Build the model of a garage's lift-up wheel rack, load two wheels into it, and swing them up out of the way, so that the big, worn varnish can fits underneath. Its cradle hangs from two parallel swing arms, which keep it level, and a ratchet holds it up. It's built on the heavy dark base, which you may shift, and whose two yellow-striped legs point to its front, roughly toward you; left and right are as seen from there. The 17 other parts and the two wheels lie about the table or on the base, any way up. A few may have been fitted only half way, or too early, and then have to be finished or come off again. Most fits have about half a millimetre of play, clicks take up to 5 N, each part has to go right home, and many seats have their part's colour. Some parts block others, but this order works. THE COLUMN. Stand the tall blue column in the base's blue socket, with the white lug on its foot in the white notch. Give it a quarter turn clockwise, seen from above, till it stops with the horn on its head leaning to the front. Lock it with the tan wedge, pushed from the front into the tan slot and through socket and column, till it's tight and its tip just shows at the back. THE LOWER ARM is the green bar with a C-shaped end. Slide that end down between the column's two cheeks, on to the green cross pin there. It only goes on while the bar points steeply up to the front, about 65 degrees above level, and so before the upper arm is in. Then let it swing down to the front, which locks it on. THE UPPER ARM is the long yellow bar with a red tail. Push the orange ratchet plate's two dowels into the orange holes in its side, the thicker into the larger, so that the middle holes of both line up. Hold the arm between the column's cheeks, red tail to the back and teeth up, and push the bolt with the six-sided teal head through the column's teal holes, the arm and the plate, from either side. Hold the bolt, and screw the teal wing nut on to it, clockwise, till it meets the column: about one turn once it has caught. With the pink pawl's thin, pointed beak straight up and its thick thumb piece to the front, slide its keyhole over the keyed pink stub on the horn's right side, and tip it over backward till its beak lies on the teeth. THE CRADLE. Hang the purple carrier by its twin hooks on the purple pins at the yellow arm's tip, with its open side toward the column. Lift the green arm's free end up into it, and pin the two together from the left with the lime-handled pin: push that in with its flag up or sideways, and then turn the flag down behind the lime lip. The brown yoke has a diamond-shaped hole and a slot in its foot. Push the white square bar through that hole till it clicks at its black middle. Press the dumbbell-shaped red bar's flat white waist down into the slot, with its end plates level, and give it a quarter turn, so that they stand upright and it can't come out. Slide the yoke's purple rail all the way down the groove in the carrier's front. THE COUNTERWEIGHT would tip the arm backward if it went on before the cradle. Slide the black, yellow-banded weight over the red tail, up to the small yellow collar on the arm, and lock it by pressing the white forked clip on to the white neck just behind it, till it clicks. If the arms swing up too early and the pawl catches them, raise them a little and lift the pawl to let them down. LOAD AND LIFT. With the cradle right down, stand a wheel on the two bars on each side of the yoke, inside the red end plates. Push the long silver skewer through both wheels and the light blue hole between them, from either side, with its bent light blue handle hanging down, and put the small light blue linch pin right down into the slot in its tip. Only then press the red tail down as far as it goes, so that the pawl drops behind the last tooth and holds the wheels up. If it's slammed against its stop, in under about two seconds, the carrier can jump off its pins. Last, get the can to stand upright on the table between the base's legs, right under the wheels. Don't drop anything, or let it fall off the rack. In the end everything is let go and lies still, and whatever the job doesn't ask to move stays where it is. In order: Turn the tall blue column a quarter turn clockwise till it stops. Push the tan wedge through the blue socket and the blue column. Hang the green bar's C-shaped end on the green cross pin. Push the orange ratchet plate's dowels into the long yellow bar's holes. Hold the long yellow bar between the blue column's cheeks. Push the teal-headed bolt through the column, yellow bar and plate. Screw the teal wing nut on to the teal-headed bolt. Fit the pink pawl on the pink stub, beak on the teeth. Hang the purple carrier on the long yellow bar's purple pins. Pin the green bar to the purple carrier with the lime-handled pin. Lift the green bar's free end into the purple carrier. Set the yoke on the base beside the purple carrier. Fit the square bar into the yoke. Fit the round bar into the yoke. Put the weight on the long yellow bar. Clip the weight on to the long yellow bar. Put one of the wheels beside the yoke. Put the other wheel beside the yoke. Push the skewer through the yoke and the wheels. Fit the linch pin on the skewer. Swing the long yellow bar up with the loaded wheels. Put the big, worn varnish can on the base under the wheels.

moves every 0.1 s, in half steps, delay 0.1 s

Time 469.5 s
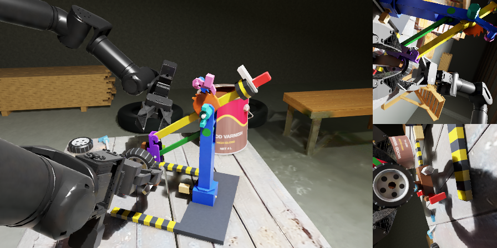C525 R473594394514543589406478525078e441506278 L478580408495511401404471501034e412525484

L482522490534524485500e519464498
L482530498541528480500e523456497
L488532510546530475500e526448495
L494534527551532472500e524442495
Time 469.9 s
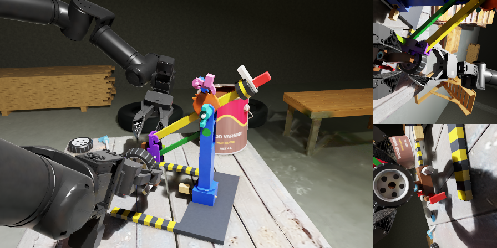C525 R473594394514543589406478525078e441506278 L475585407483532407403479510034e414520484

L505530544552530468500e522440494
L517524553550528468500e517440495
L524518560547526471500e513446495
L529510557540520474500e511454494
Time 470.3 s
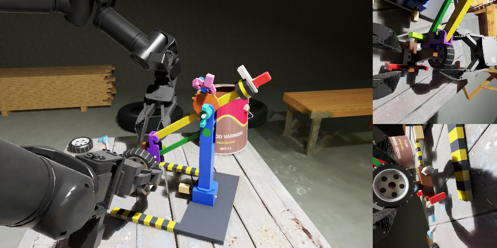C525 R473594394514543589406478525078e441506278 L475593417476571434404495528034e418507483

L527502547529514480500e507462497
L516500530517510487500e505478497
L508500512507504495500e502490498
hold
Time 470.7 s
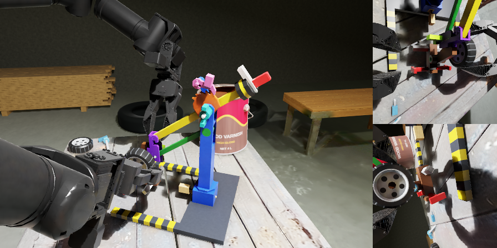C525 R473594394514543589406478525078e441506278 L480594425481584449407501536034e420501482

hold
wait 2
R497514505496502501490e505502507
R491540514490506500490e512512521
R486546518489506502490e513516525
